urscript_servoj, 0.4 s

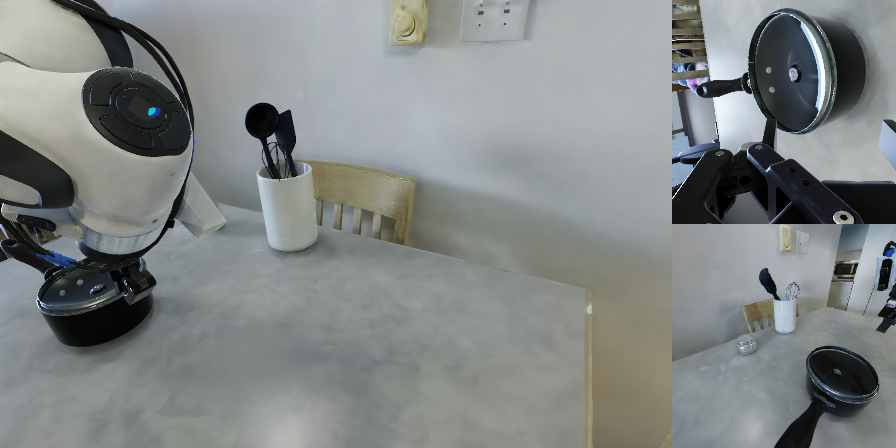R joints -5 8 -10 -137 60 118 128, 481 37 174, 11 74 -67, -7 -66 -74, 75. Camera 287 -469 443, 75 48 -46, 51 -86 -6
servoj([-0.0957, 0.1342, -0.1734, -2.3879, 1.0399, 2.0612, 2.2294])
rq_move(38)

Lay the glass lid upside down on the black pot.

halt
